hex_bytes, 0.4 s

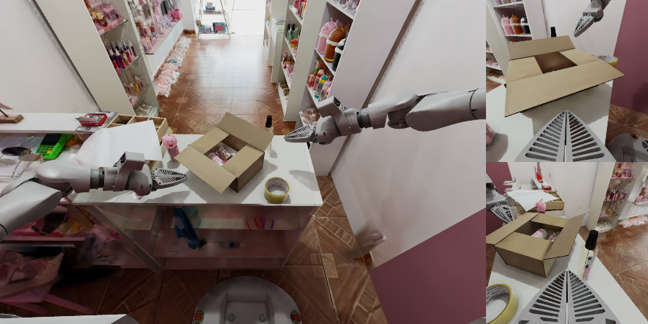R 172 484 564, -74 59 32, 37 -5 93, 0. L -212 564 436, 78 49 39, 43 3 -90, 0. Base. Head 0 48. Camera 624, 0 74 67, 100 0 0

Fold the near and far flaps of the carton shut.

7E57FC8ED800800800FF28257FF9327FD80A80AFFF800800800800800
